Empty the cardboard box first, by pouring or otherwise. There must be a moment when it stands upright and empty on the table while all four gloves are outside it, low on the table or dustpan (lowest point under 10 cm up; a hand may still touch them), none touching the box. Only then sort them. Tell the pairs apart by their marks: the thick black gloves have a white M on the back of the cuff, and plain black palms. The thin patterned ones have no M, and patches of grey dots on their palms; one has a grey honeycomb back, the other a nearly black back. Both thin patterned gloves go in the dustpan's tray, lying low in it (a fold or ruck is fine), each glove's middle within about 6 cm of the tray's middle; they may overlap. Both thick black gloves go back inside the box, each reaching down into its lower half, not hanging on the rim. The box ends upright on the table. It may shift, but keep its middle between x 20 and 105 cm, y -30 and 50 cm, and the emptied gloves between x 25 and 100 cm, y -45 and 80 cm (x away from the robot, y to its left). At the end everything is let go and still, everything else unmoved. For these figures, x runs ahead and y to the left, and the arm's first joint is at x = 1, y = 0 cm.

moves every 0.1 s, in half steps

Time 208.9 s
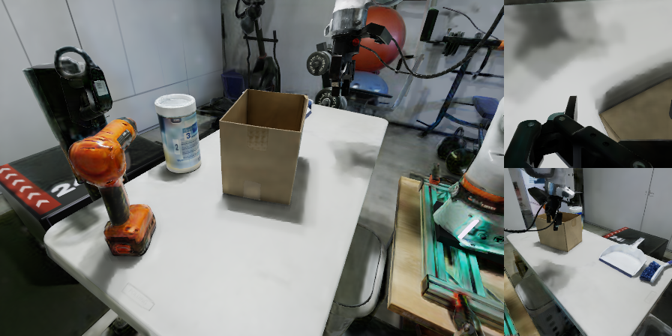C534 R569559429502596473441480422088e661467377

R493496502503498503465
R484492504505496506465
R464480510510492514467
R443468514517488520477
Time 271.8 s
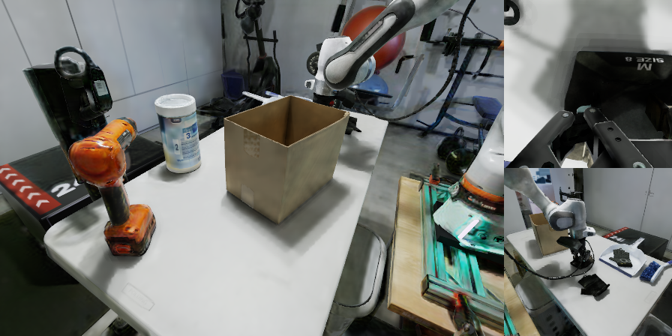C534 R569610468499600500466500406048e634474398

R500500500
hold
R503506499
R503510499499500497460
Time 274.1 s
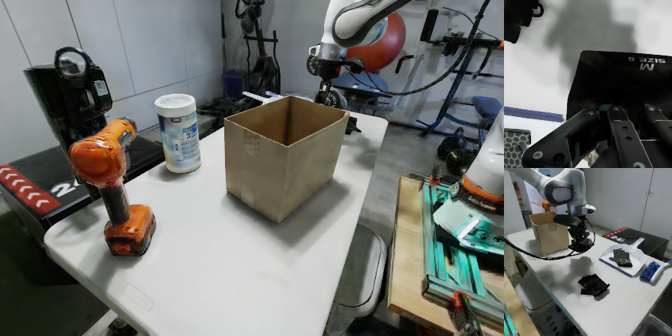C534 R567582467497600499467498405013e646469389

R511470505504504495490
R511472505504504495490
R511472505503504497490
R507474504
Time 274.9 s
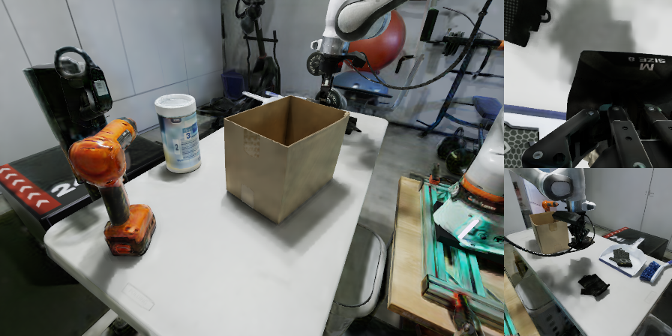C534 R569578468499600500466500406013e648469388

R500506500
R499506497
R499506497
R499506497
R499506497
R499506497
R498504499
R498504499
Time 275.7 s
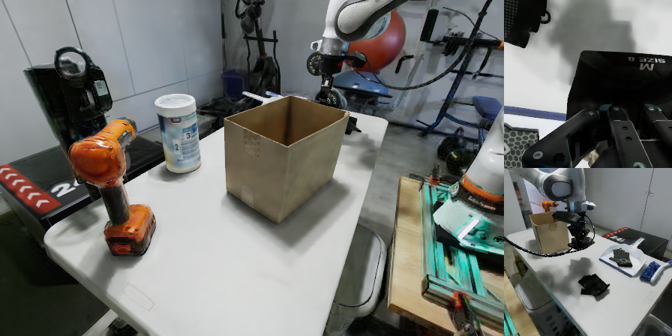C534 R569578468499600500466499406013e648469388

hold
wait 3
R495488494500496500490
R491478489500492500490
R485448474500482500490
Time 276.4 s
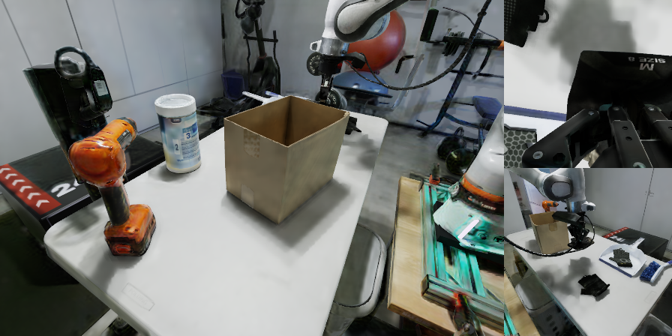C534 R568578467499600500467499406013e648469387

R480418462500472500490
R474384448500460500490
R471362439502452501490
R469352432503448499490
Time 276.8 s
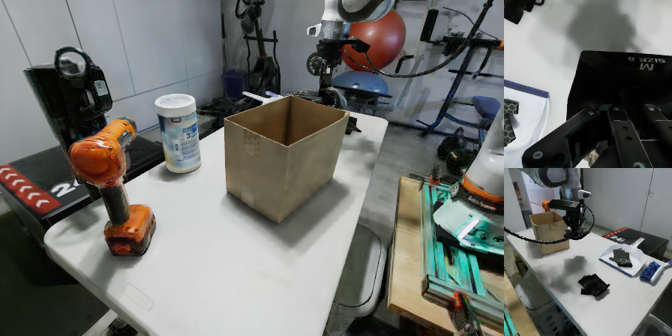C534 R564564459499600500484500401013e652468383

R469354430501448498490
R464374420501446498490
R459394416501446498490
R456430413501450498490
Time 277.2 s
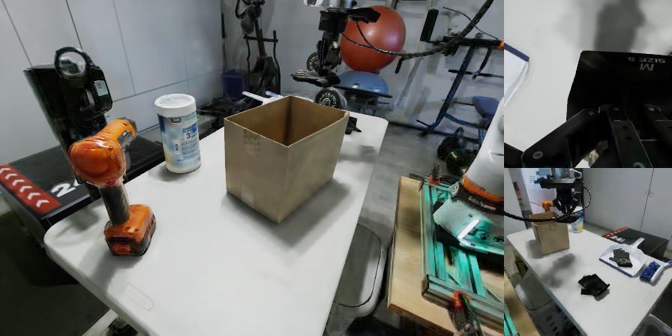C534 R558546447499600500509500400013e657467379

R456456413501456498490
R457474416499460497490
R457484416499462497490
R457488416499462497490
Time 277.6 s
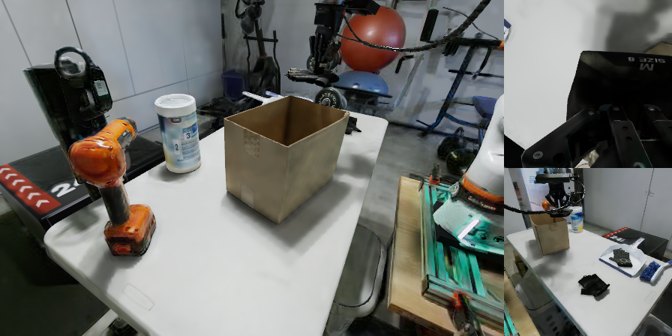C534 R551543436499600501526501403013e657467377

R456488413498464499490
R468488436498472499490
R466488435496472499490
R462488432496470499490
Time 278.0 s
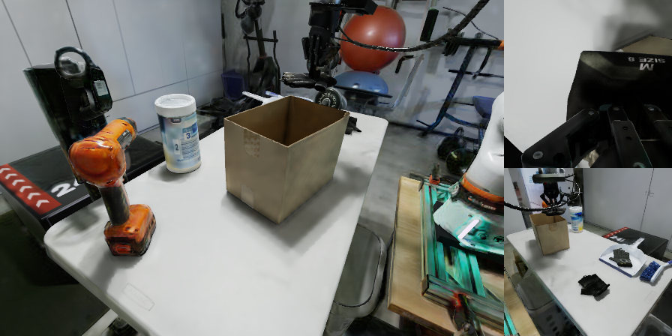C534 R545543423500600502541502409013e657467376

R455488421496468499490
R461490436496474499490
R459492431494472498490
R457492428494470498490
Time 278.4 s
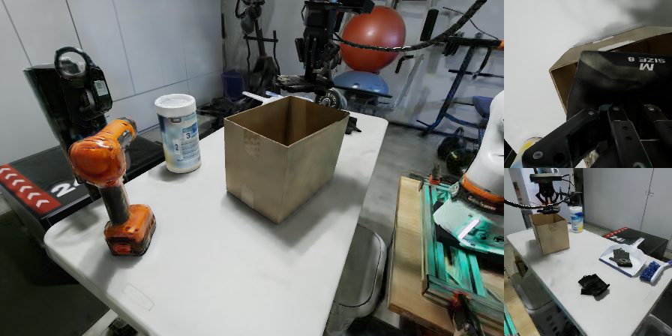C534 R541543413500600503553503415013e656467376

R449492420494466498490
R458492433494474498490
R457498430494474498490
R455506428494472498490
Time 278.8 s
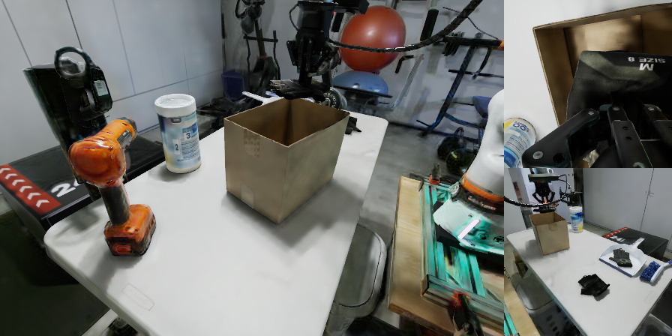C534 R535543403500600503563503422013e653467376

R457506435494474498490
R459528441494476498490
R463546451494480500490
R470568470494486500490
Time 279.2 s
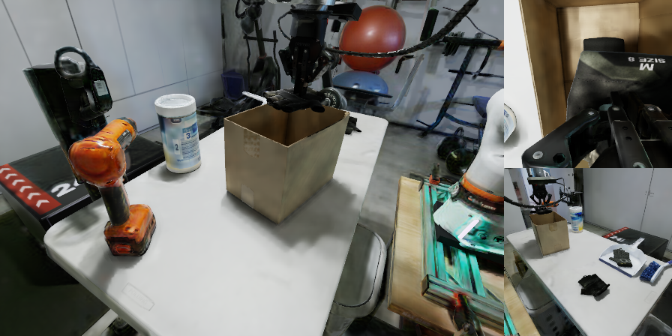C534 R531548395501600503570501429013e649468376

R476586482493490502490
R486586491495492503490
R492590493495494503490
R494590492495496503490
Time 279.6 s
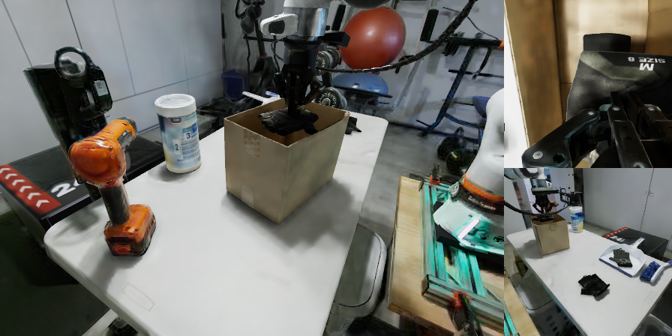C534 R530561394502600502572500430013e645468377

R496592492496496505490
R496568492496496505490
R496570492497496503490
R494574494
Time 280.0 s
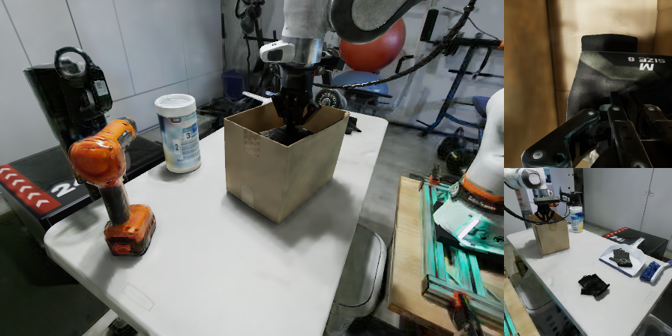C534 R530573394502600501572499431013e642469378

R494582494
R494570494
R495564496
R493554496
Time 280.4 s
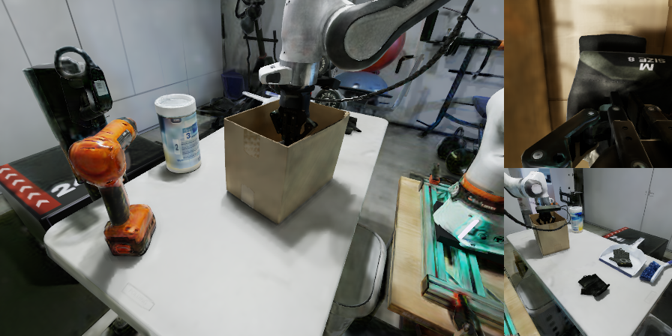C534 R530583393502600500572499431013e638470379

R492548498
R494542498
R494536498
R494526500
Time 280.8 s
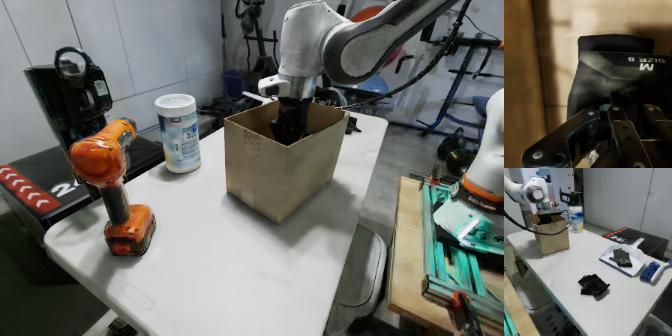C534 R530590393502600500572498431013e635471380

R494522500
R494520500
R494520500
R494520500
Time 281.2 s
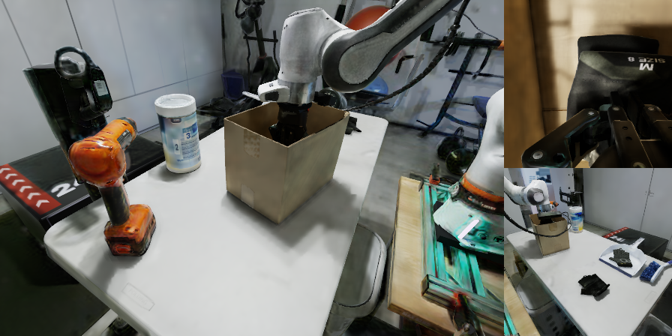C534 R530593393502600500572498431013e633471380

R494516500
R494510500
R494504500
R494502500
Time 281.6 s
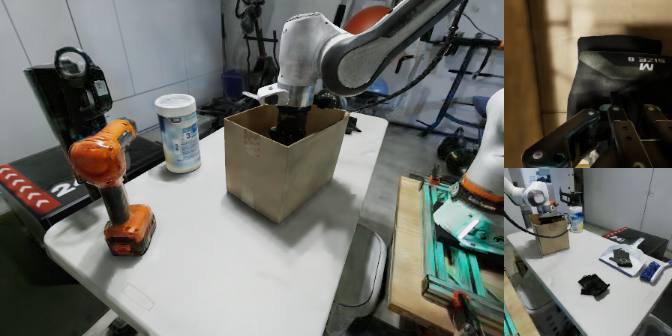C534 R530594393502600500573499431013e633472380

R494502500
R496502499501498504523
R498500499501500503523
R502500501500500500522
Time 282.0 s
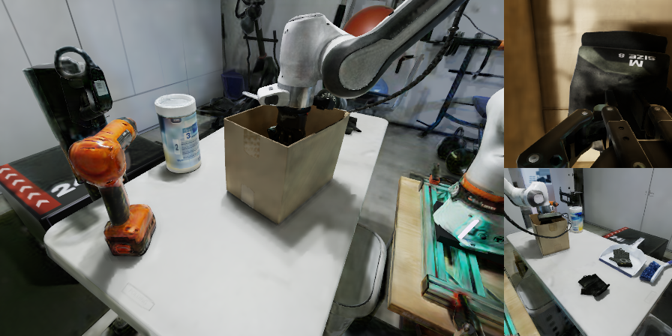C534 R529595393500600500573500432026e633472380

R501498503500500500513
R503498503500500500505
R503498503
R503498503
hold
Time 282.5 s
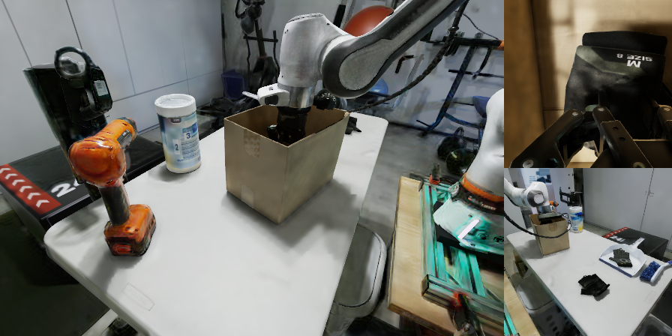C534 R529595393500600500573500432035e633472380

hold
hold
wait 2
R502486501
R500474500
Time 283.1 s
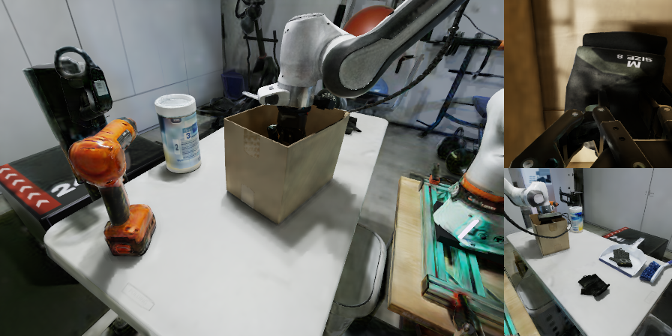C534 R529594393500600500573500432035e633471380

R502440501
R503412499
R505374497
R501350496
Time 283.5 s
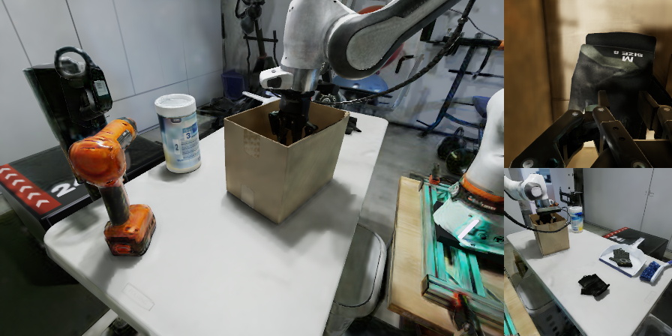C534 R529583394499600502573502432035e639470379

R502338494
R500336494
R509354505493500496513
R516372515493500496513
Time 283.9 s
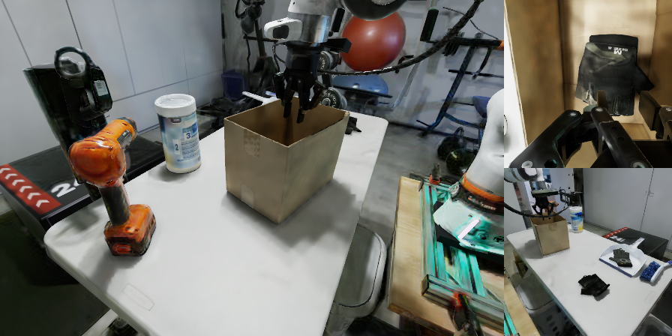C534 R530559395499600504573504432042e648468376

R531412537491498495510
R540444552490496497500
R542468555489496496500
R547484556489496496500
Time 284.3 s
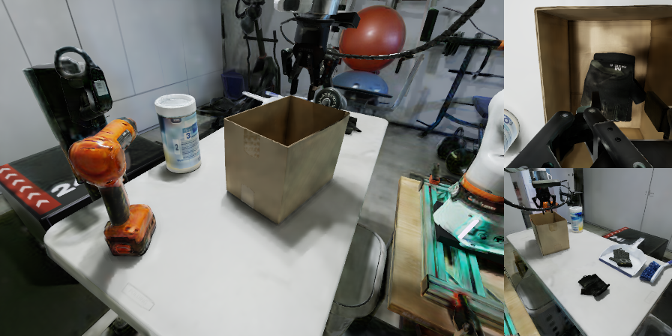C534 R535550403499600505574504433048e653467375

R554494556490496497500
R560500558490496497500
R548500540490498499500
R550500543492498500500
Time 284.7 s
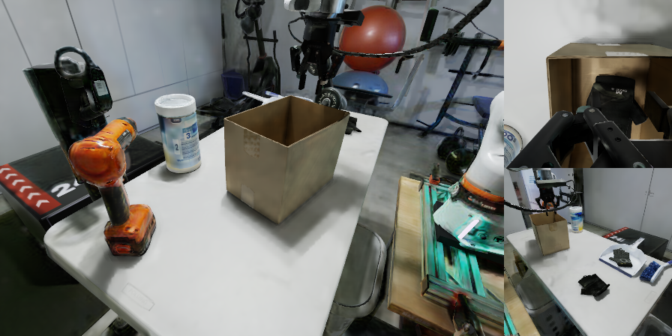C534 R542549414500600504575503433048e656467375

R550500547492496500500
R556500557492496500500
R545500543492496500500
R546506548494496500500
